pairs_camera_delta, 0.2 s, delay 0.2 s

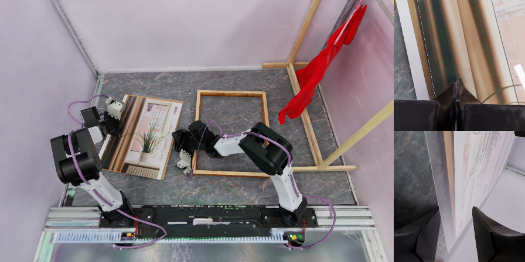R -89 31 1053, -78 8 62, -57 -49 -66, 42. L -341 -25 1090, 32 -33 89, 90 40 -17, 0. Camera 952, -3 -50 -87

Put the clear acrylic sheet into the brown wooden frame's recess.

R: position x=-4 y=-18 z=-28 rotation rx=+0.8 ry=-6.1 rz=+3.3 grip=-4 | L: position x=+10 y=+20 z=+2 rotation rx=-5.2 ry=+1.3 rz=-1.9
